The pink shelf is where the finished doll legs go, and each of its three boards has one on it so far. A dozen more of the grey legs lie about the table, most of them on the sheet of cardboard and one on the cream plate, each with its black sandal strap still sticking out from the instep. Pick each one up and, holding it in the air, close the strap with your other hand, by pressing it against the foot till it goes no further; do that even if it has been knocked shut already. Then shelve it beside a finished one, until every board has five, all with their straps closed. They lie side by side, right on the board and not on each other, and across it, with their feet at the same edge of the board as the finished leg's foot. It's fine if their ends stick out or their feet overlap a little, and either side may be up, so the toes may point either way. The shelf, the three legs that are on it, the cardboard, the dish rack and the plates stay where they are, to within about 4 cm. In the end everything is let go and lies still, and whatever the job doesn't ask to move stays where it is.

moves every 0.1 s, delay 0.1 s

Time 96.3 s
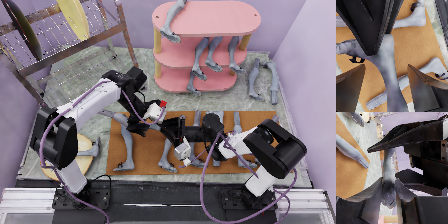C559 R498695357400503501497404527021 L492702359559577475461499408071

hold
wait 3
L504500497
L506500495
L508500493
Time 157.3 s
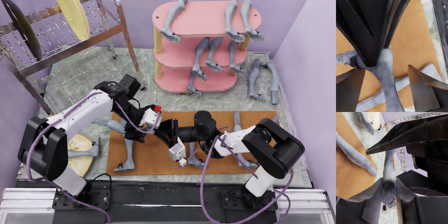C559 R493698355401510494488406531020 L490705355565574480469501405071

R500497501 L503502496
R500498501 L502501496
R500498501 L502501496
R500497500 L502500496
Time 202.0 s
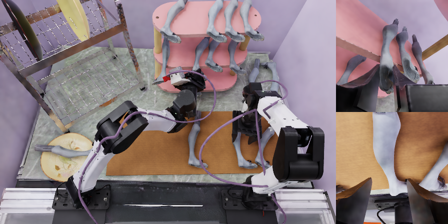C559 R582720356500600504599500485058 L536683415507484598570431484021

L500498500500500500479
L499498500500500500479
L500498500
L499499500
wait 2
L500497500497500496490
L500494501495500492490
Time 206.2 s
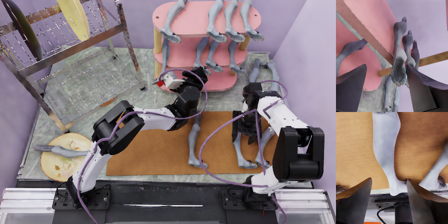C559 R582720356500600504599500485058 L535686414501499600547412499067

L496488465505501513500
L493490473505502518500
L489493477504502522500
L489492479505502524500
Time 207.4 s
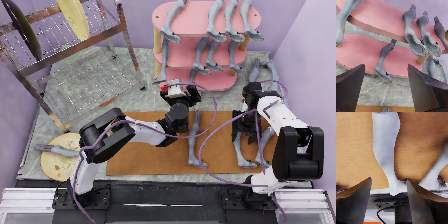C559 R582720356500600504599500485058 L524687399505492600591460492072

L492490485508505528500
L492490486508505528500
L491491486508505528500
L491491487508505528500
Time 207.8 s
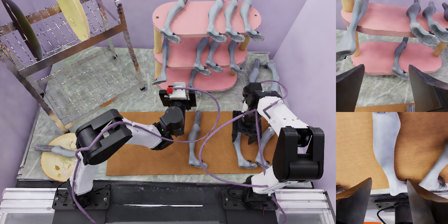C559 R582720356500600504599500485058 L520687397509490599599487490074

L489490488509505527505
L489490489509505527505
L488491489509505527500
L487491490509505527500
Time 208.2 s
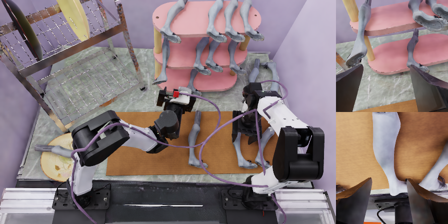C559 R582720356500600504599500485058 L516687394514488598598516487078

L485491492510504526500
L484491493510504526500
L485491493511504526500
L485490492511504526500
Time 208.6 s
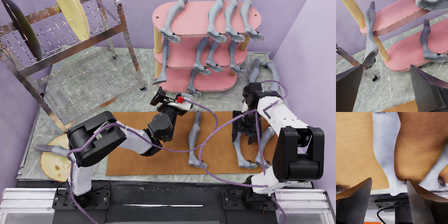C559 R582720356500600504599500485058 L510688393519488597589543488078

L485489493511505525500
L485489493511505525500
L486489494511505524500
L489489494510504521500
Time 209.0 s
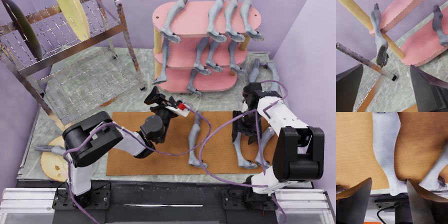C559 R582720356500600504599500485058 L504689393525487596574567490078

L492490494509505518500
L495489496509504514500
L496488499508504512500
L498488501508504510500
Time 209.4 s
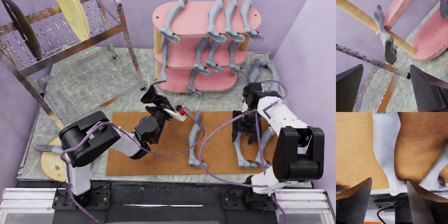C559 R582720356500600504599500485058 L501689393528487595559581493078

L498490502507504510500
L499491500506504508500
L501493498505504505500
L503494495503504502500
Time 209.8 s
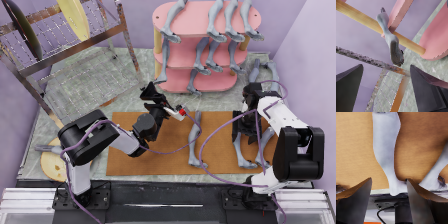C559 R582720356500600504599500485058 L499688395530486594550587497078

L503495494503504500500
L503495494502504498500
L502496494502504498500
L502495495502503498500
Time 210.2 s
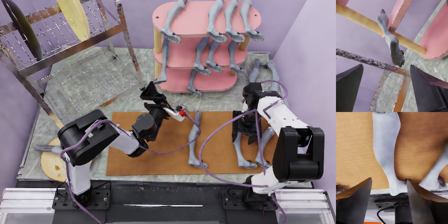C559 R582720356500600504599500485058 L499688395532486594547588497078

L502493497502502497500
L501493498502501497500
L501495499
hold
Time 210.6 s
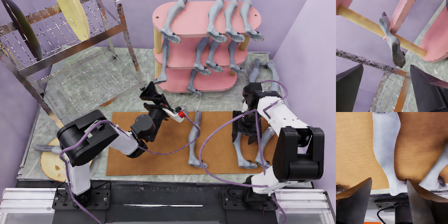C559 R582720356500600504599500485058 L499686394533484593549587497078

hold
hold
L500502500
L500502500
L500502500
L500502500
L499502501
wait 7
L504500507500501498500
L507498515501502495500
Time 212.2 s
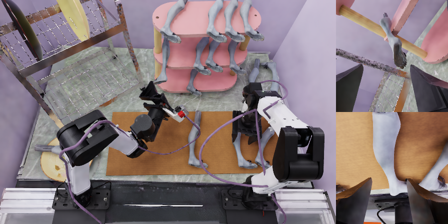C559 R582720356500600504599500485058 L499686394533483593550587498078

L511497521502502493500
L512497527503502492500
L510498520503502494500
L510497517503502494500
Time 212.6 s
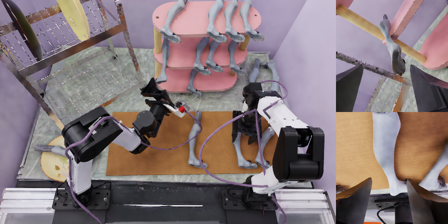C559 R582720356500600504599500485058 L501686399532481593554584498078

L509495515503502495500
L510494516503502495500
L507496514503501496500
L506498512502501497500
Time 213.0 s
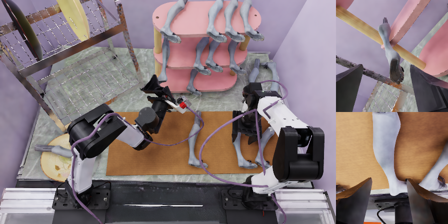C559 R582720356500600504599500485058 L503686403532479592558582499078

L506498512502501497500
L507498513502501497500
L506497511502501497500
L505498510502501498500
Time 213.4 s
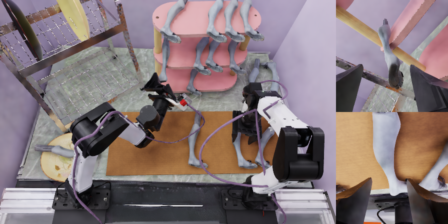C559 R582720356500600504599500485058 L504685405531477592560580500078

L505499509
L504498509
L504499508
L504499506
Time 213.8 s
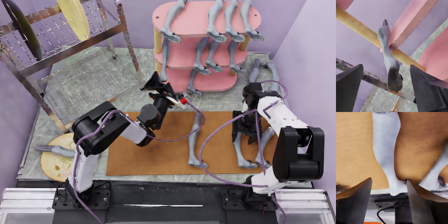C559 R582720356500600504599500485058 L504685407531476592561579500078

L504499505
L504499505502501499460
L504499505502501499460
L503499504501501500460
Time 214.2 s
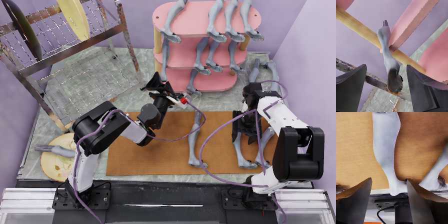C559 R582720356500600504599500485058 L504685407531476592561579500054

L501499502501500500460
L500497501501500500464
L500497500501500500480
L501498500500500500482
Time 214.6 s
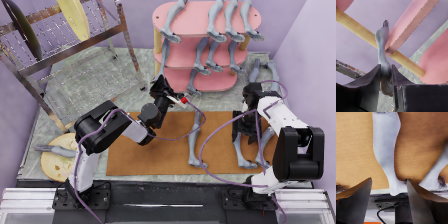C559 R582720356500600504599500485058 L505686408532475592561579500019

L500498500500500500482
L500498500500500500482
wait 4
L504487500
L507475500
L510464500498501493490
L510454499497502486490
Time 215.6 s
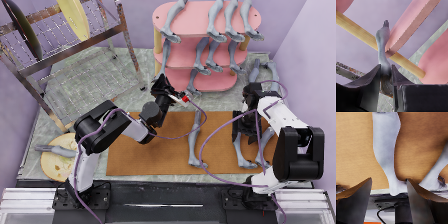C559 R582720356500600504599500485058 L506684409532477592560580499018

L508459498495502478490
L507470497493503474490
L507486497491503473490
L506495498490503473490
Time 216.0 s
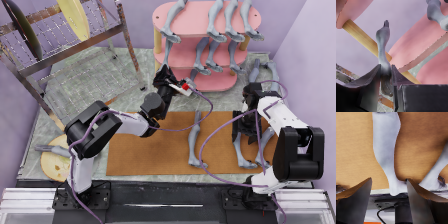C559 R582720356500600504599500485058 L509673410530474592574567495018

L505494498491503472490
L505491497492503471490
L505489497492503470490
L505489497492503469490
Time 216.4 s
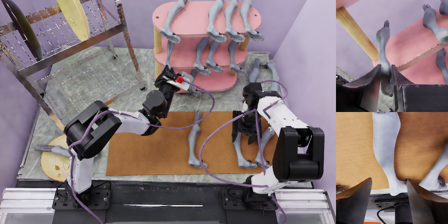C559 R582720356500600504599500485058 L510674411526476594587547487018

L505488497492504469490
L505488496493504469490
L505487496493503469490
L504485497494503468490
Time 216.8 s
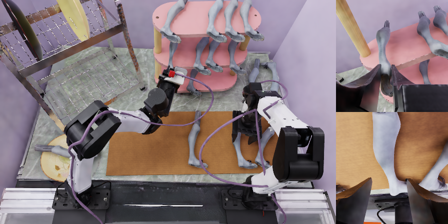C559 R582720356500600504599500485058 L512675412523479595596522481018

L504484497494503468490
L504484497494503468490
L504484497494503468490
L504483498494502468490
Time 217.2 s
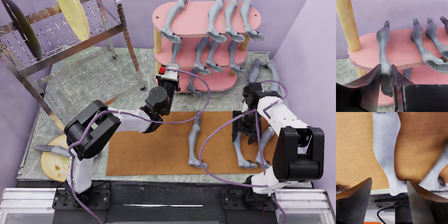C559 R582720356500600504599500485058 L514675413521480596597494478018

L503483498494502468490
L503483498494502468490
L503484498494502468490
L502483498494502468490
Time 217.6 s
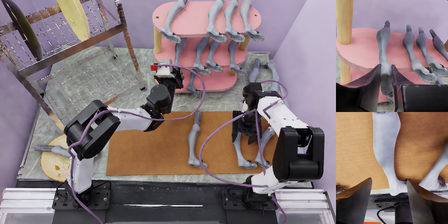C559 R582720356500600504599500485058 L516674413518482597592467477018

L502482499495502468490
L502482500495502468490
L502482500495502468490
L503483501495502468490
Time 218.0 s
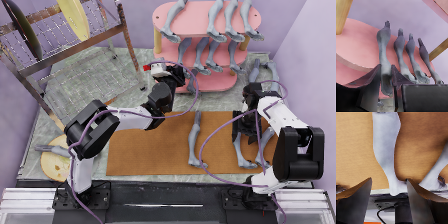C559 R582720356500600504599500485058 L518673414516484597578442478018

L503484502495502469490
L503486503495501470490
L501489503496500477490
L500493505496500479490
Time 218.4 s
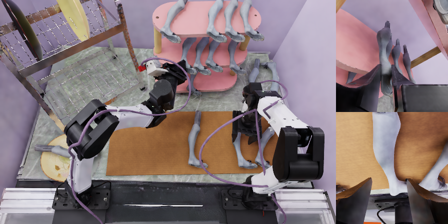C559 R582720356500600504599500485058 L520669414514484598559422479018

L500498506496500480490
L500500507496500481490
L499503506496499487490
L499506505497499493490
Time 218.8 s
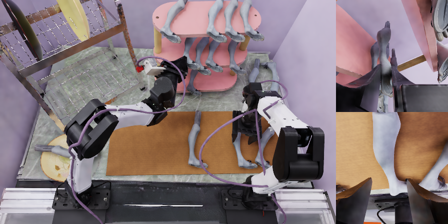C559 R582720356500600504599500485058 L521666415513484598542412480018

L498508503497498497490
L498507503498498499490
L498507503
L498507503
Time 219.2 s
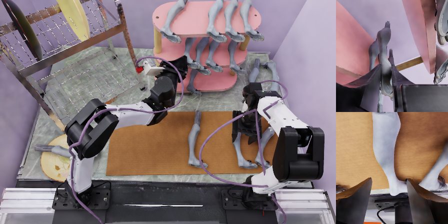C559 R582720356500600504599500485058 L521666416513485598538410481018

L498506503
L498504502
hold
hold
